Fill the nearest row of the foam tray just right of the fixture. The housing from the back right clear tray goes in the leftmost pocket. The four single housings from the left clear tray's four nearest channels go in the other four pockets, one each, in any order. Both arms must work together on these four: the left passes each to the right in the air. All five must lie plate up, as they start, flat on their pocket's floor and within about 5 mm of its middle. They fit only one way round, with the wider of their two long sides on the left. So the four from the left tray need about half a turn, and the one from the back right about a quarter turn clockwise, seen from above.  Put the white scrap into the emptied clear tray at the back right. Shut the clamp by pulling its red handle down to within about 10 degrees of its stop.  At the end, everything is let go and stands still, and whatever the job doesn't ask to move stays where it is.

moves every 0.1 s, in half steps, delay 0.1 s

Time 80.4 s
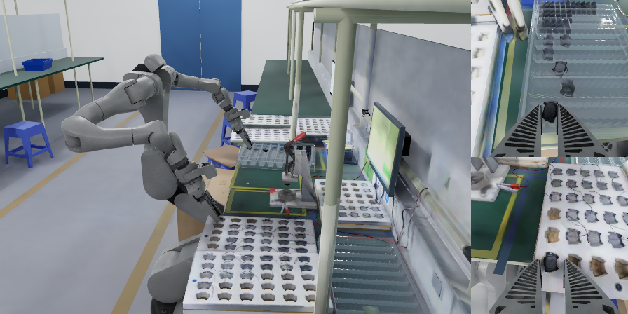C520 R480691606550587499498500400043e361611593 L519694829549587491482500402028e402583834

R500474500 L498474498
R494466501 L500460496
R490464503 L497456494
R490460503 L497448494
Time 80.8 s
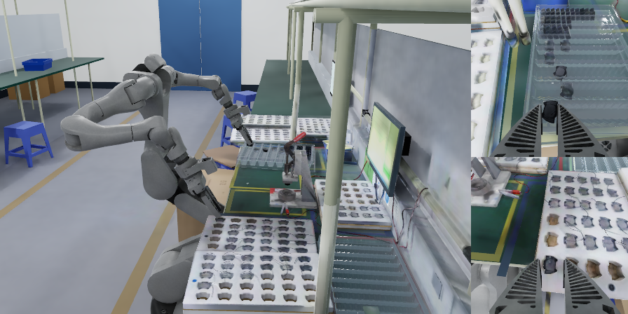C520 R480685605551586499498500400043e361610592 L519688829549586491482501402028e401582834

R490456503 L497442494
R490474503 L497466492
R492496503 L495494492
R494502503 L497500494
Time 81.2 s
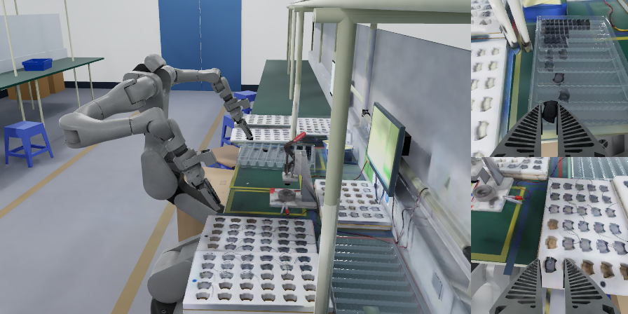C520 R480678605551586499498500400043e362608591 L519679829549587491482500402028e399580833

R496500502
R496500500
R496500500
R496502500
R498500502
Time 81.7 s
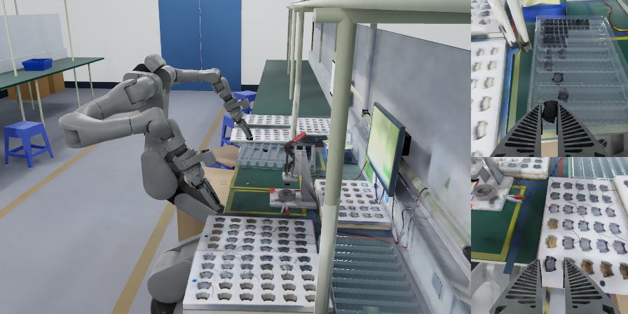C520 R479679606550586499498500400043e362608591 L519679829549587491482500402028e399580833

Re502492496
hold
hold
R504498500
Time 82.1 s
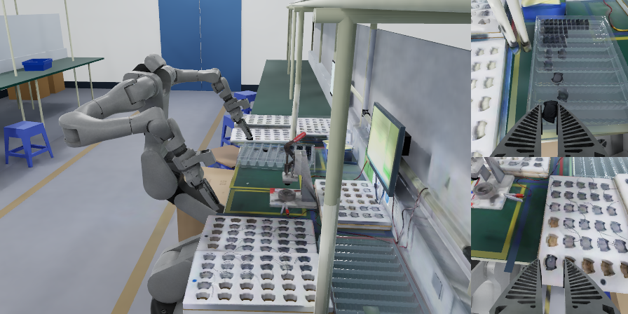C520 R479679606550587499498500400043e361607590 L519679828549587491482500402028e399580833

hold
hold
hold
hold
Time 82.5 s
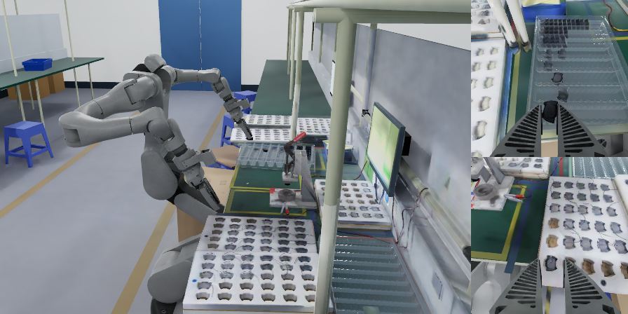C520 R479679606550587499498500400043e362607590 L519679828549587491482500402028e399580833

hold
R508500515500490500500 L499500470500510500500
R516500532500480500500 L497500440500520500500
R515500543500476500500 L500500430502526500500
R507502529500484502500 L503500455502518500500
R507502529498484502500e520482484 L501500456500516498500
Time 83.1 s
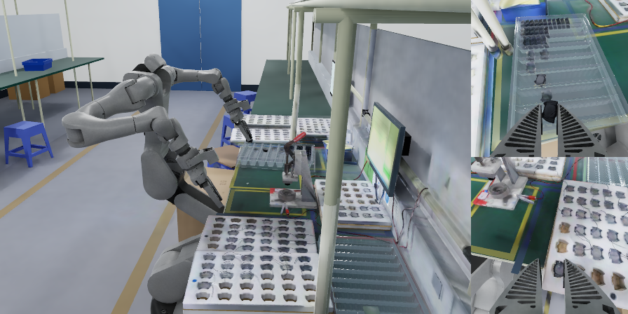C520 R482678611550586505510501400043e365607588 L518679817547587484469499405028e400579834

R512502539500478502500e524480481 L502498441500522498500
R515500543500476500500 L500500428500526500500
R509500525500484500500 L501500454502516500500e508512501
R507502529500484500500 L501500454502516498500e508516501
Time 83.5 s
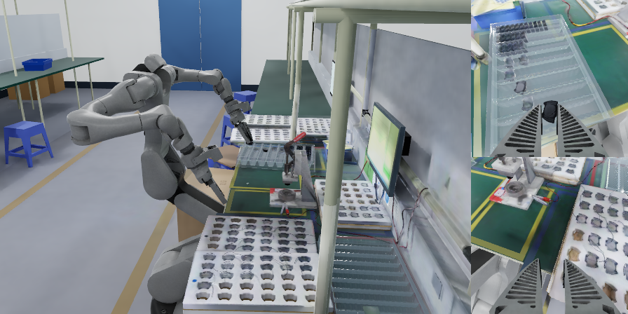C520 R485678618549586512523501403043e370604585 L517679806544587477456499410028e402578834

R512504537500478502500 L505494439500522496500
R515502543500476502500e536482482 L502496427500526498500
R509502525498484500500e523484487 L501500454500518500500
R509502527500484500500 L501502454500518500500
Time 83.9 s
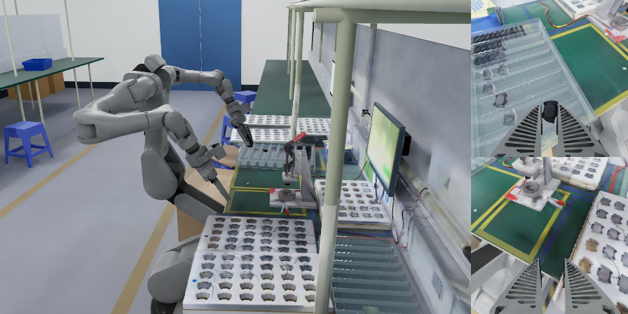C520 R488678625547586519536501407043e376603582 L517679794541586471444499417028e405579834

R512500537500480500500 L499502440502522498500e522506500
R517500542500476500500 L498502428502526498500e526508499
R511500529500484500500 L507492453500516498500
R511498529500484500500 L509492453500516496500
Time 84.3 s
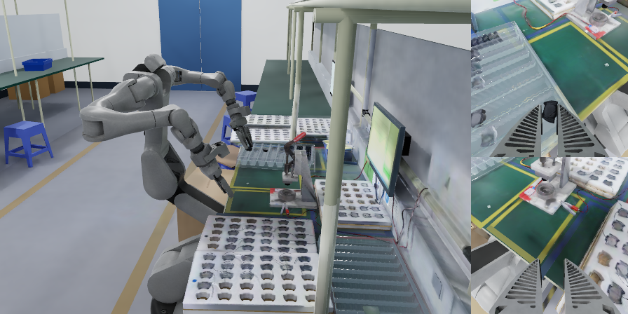C520 R490678632544586525549501413043e382600580 L516680782536586465433498426028e410579834

R514500537500480500500 L503498437500522498500
R519500542500476500500 L502498425500526498500
R513500529500484500500 L505498453502518498500
R513498529502486500500 L503498451502518498500
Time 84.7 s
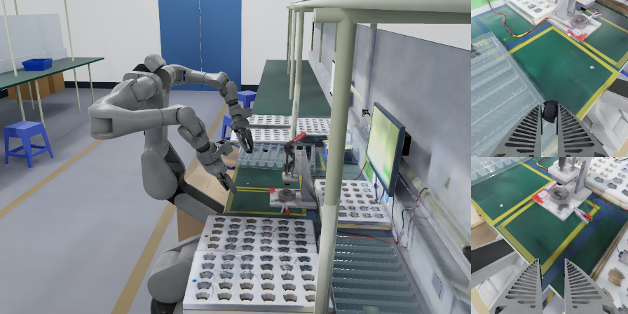C520 R493678638540586531560501420043e388598579 L516679771532586460424498435028e416578833

R514500537502480500500 L501498436500522498500
R519500542500476498500 L502496425500526498500e547496491
R511500527500484500500e532502498 L505496453500518498500e532502495
R511500529500484500500e534500498 L517486454501518494500
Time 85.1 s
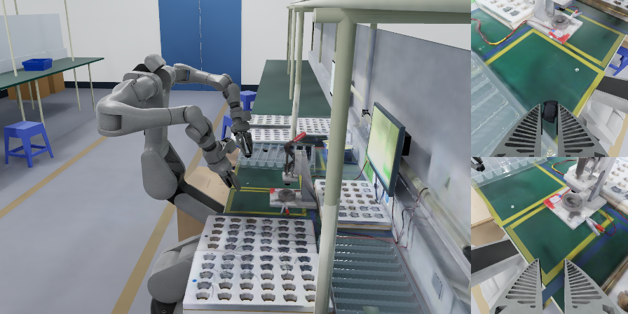C520 R495678646536586537570502429043e395596578 L514680759525586456416497447028e423576832

R529486529498480496500 L509494439500522496500
R524492540500476498500 L502496427500526496500
R539474522499484492500 L503496451500518498500
R547468525499482490500e552514496 L528472447499518490500
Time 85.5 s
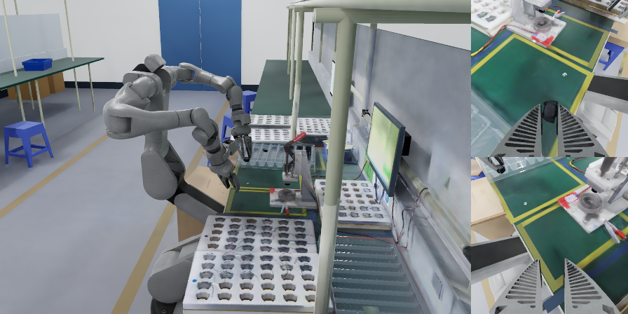C520 R495681652528586542578505438043e402598578 L511683748517586452409495459028e431576830

R544472531497478490500 L537464436499522488500
R550466537497474490500 L536462424499526488500
R547464527499480490500e555544510 L540462439501522488500e550544495
R550462537499478490500e562562519 L538460427499526488500e557574492
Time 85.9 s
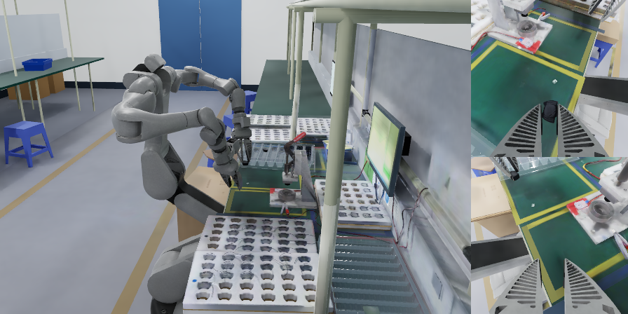C520 R498681657523586545585504448043e410603578 L509684739511586450405494469028e439582829

R541470548501478492500 L534458410497528488500e568586480
R538474548503476494500 L533458402495528489500
R525482527502486496500 L523470437497518492500
R527482529502486496500 L520476447497516494500
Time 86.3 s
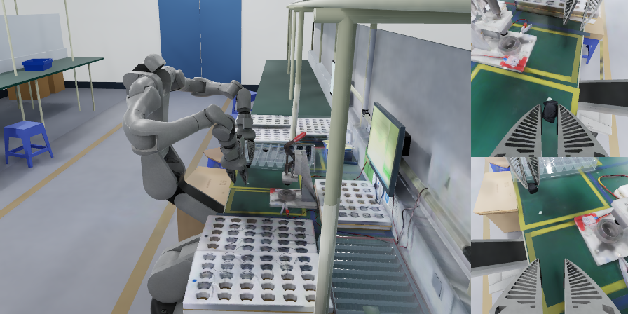C520 R503678665518586548593501462043e421612581 L511681724504585448401497487028e450595825

R518496538500480500500e549528525 L511492438500520496500
R529486547502476498500 L514488426498522496500
R520486534504484498500 L517484450498514496500
R520486534502490496500 L515486452497512494500
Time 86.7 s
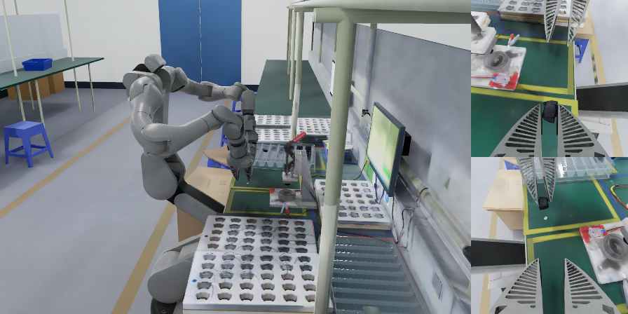C520 R506678671512585551597502475043e430616585 L511680712498585448400497500028e460600819

R514498537500490498500 L506496447500514496500
R514496539502490498500 L506494447500512496500
R511494529502492498500 L510492459500508496500e536488476
R507496527 L507498469e528486483
